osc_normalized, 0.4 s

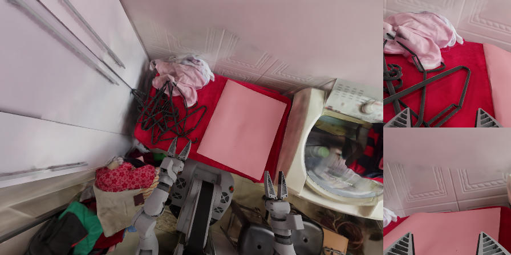R 528 -218 167, 95 27 -15, 23 -94 -25, 70. L 551 247 89, 91 -6 -42, 4 -97 22, 69. Camera 532 185 876, 13 5 -99, 30 -95 -1

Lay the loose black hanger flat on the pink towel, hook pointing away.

[0.000, 0.003, 0.000, 0.010, 0.000, 0.003, 0.01, 0.273, -0.069, -0.012, 0.078, 0.050, -0.111, 0.06]
